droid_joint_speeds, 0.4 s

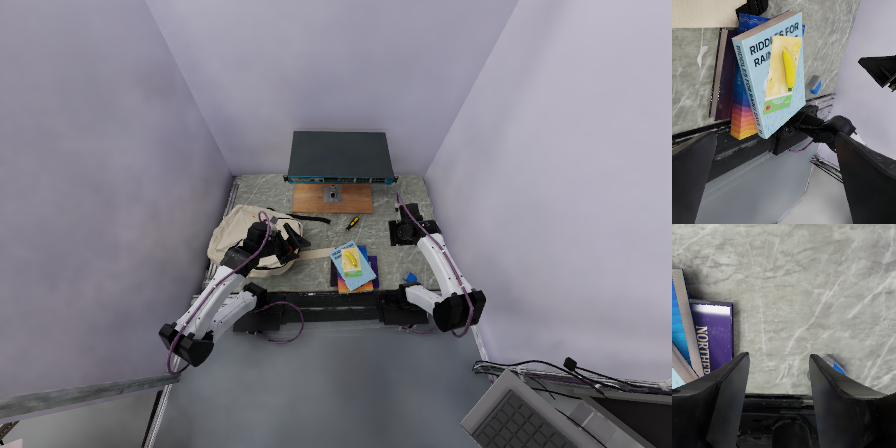R joints 10 62 56 -59 5 5, 216 -277 163, 44 0 -90, 6 -100 3, 44. L joints -26 41 42 -40 21 -64, 162 121 215, 48 -65 -59, 21 -56 80, 87. Camera -180 12 975, 51 -3 -86, -2 -100 3

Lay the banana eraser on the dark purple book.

[-0.15, 0.01, 0.03, 0.00, -0.04, -0.08, 0.49, 0.00, 0.00, 0.00, 0.00, 0.00, 0.00, 0.00]
